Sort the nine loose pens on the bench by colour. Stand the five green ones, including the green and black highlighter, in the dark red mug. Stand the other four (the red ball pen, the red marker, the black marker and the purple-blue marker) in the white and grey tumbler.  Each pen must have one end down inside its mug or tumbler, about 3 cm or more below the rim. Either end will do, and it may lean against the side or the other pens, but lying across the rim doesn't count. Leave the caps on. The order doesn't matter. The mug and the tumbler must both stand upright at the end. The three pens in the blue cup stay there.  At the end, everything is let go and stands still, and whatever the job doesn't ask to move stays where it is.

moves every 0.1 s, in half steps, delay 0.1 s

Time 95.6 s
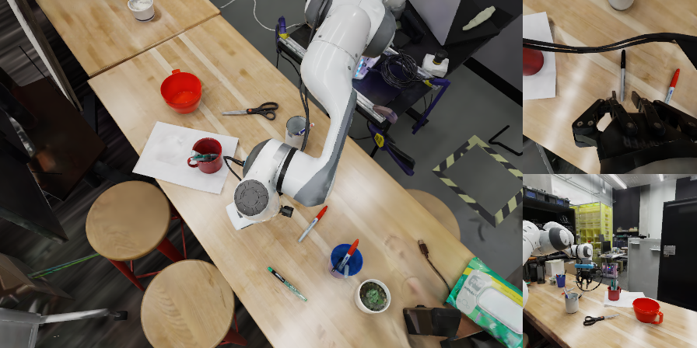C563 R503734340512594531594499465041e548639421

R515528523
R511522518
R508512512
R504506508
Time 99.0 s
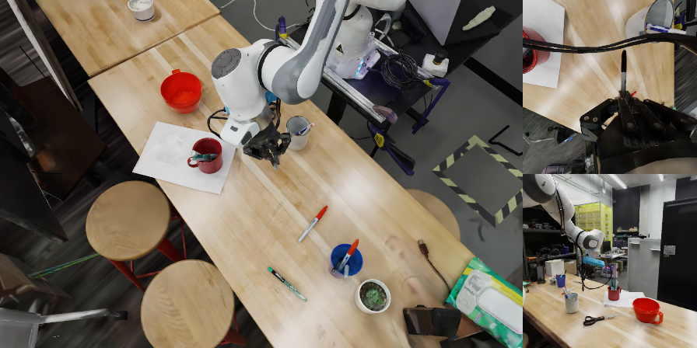C563 R506705364532593482594470514010e554595460

R571394644402460503491
R577412645400466507491
R572444626412476511491
R567468606424482512491
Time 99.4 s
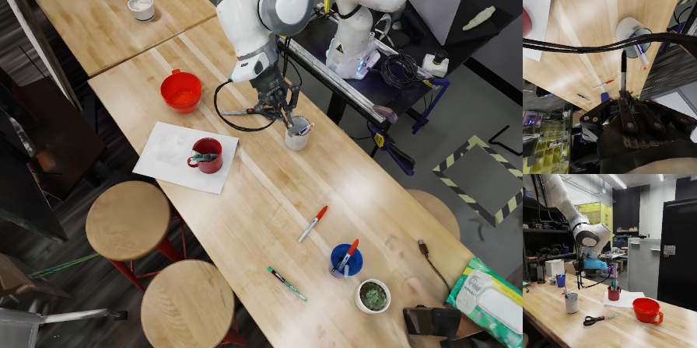C563 R516689383543575450587480545010e564585487

R550490570446488510491
R533504539462494511491
R513502516476496509491
R498498502484500507491
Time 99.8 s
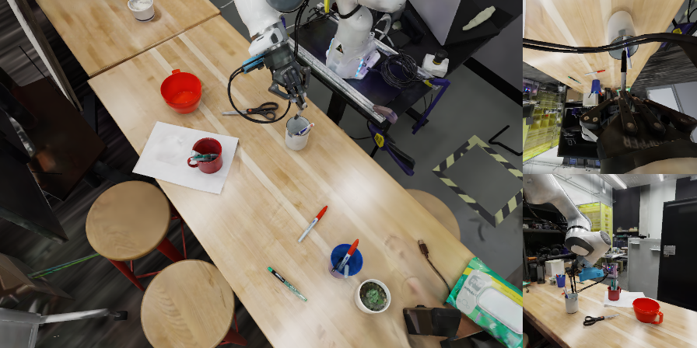C563 R525689395546561435584493554010e571584502

R488494498490500508491
R482492495492502508491
R482490495492502508491
R482490495492502508491
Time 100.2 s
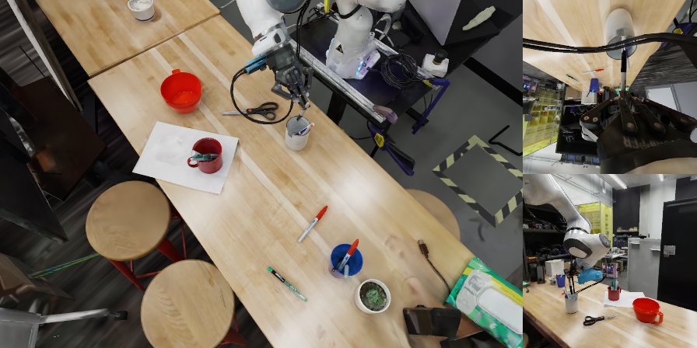C563 R526689395546559434584495555010e572585503

R482492497494502508491
R486494500496502506491
R490496500
R496500500
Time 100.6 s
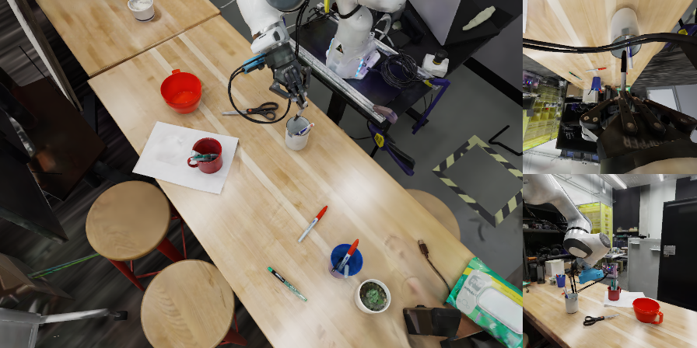C563 R524688395544558432584499554010e572585503

hold
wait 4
R500510500
R500518500
R500538500
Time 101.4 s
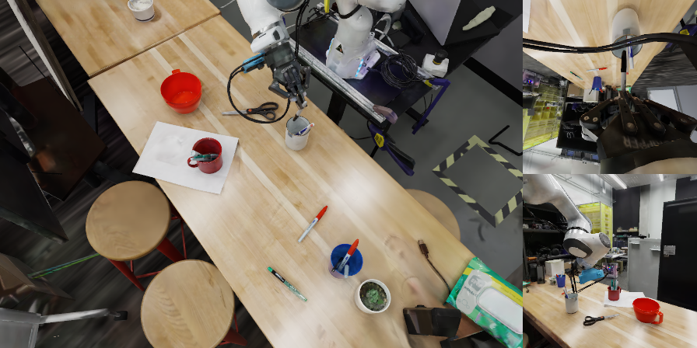C563 R524688395544558432584500554010e572585503

R500558500
R498576498
R496588498
R496592494
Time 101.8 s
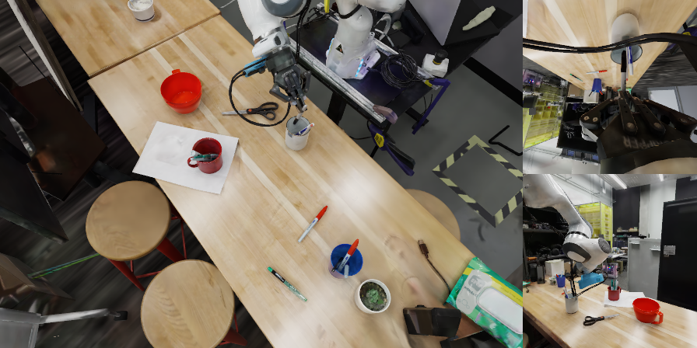C563 R525694396543558431585501553010e570584500

R496594494
R496586492
R494578492
R492558492
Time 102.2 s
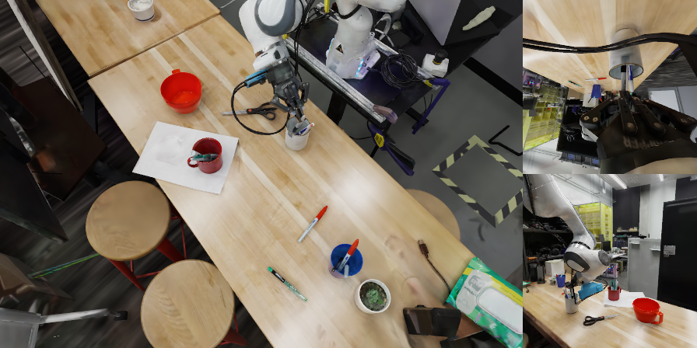C563 R525706396543558431585500553010e565585492

R490540490
R488522488
R488512488
R490506488500498500519
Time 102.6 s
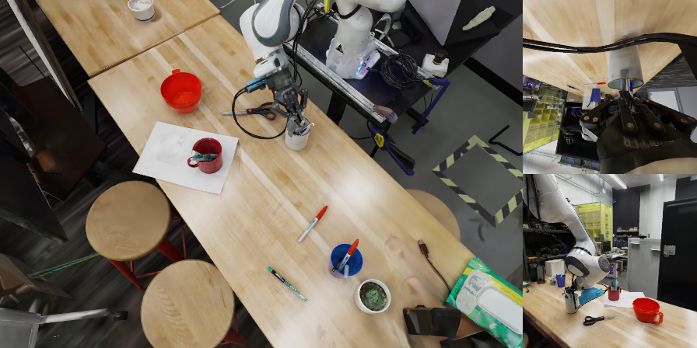C563 R525712396544558431585500553010e562585487

R492506488500498500519
R494506488500498500518
R494506490500498500509
R494506490
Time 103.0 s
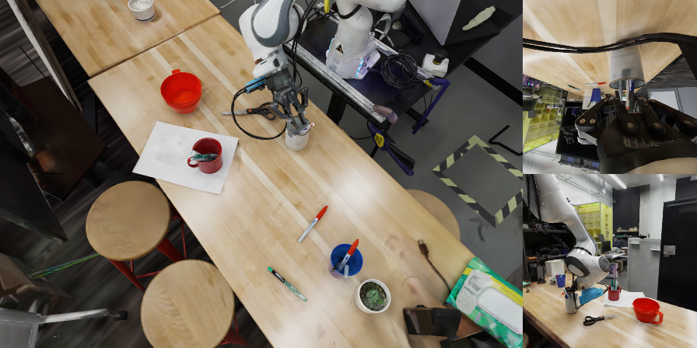C563 R525712396543558431585500553028e561585486

R496506494
R498504496
hold
hold
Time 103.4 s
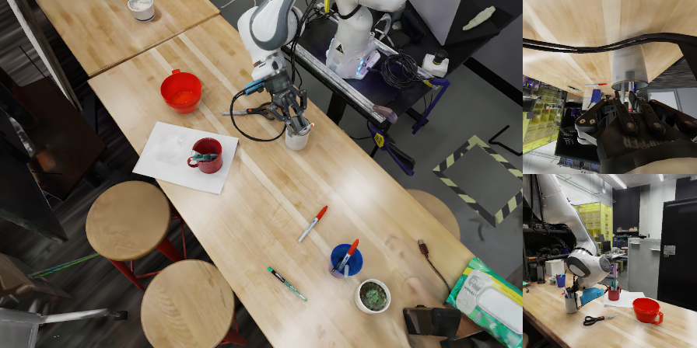C563 R524713395544559432584500554029e560586484

R502494500
R504494500
R504494502
R502496502
